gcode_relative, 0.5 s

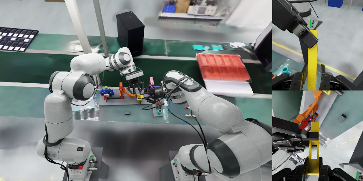R 375 -38 299, 8 80 -59, -75 -34 -56, 23. L 407 -15 247, -75 -36 -56, -42 91 -2, 31. Camera -132 6 1185, 53 0 -85, 4 -100 2

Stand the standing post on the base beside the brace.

T1 G91 G1 X-0.1 Y-0.2 Z-0.6 A0.0 B0.0 C0.0 S0.4
T2 G91 G1 X-1.6 Y-0.6 Z-0.3 A-0.2 B-0.2 C-0.1 S31.0
